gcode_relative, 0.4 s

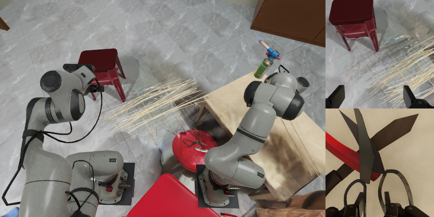R 494 -756 429, 11 -2 -99, -26 -96 -1, 33. L 352 364 820, 50 1 -86, 0 -100 -1, 88. Camera -153 1 1594, 46 1 -89, 2 -100 0

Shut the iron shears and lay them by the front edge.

T1 G91 G1 X-0.5 Y0.1 Z3.1 A-0.3 B-0.1 C0.1 S0.4
